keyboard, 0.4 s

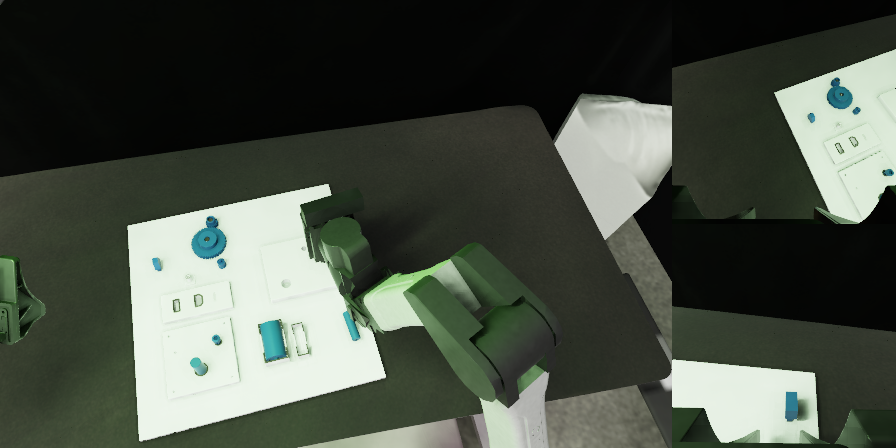R -27 794 467, -32 30 90, 94 -1 34, 34. L -407 619 240, 13 72 68, 99 -2 -16, 51. Camera 827, 0 86 51, 100 0 0

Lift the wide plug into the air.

R> x1 L> x1
